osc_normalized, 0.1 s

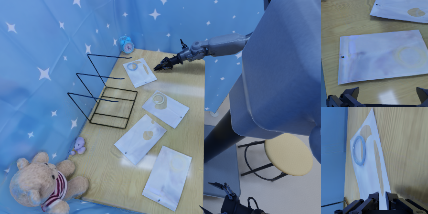R 442 -390 29, 87 22 -45, -43 -10 -90, 13. L 117 300 103, 65 -26 -71, -37 -93 0, 89. Camera 289 319 764, 8 -49 -87, -99 -16 0

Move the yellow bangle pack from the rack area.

[-0.034, -0.008, 0.034, 0.000, 0.000, 0.000, 0.69, 0.000, 0.000, 0.000, 0.000, 0.000, 0.000, -1.00]
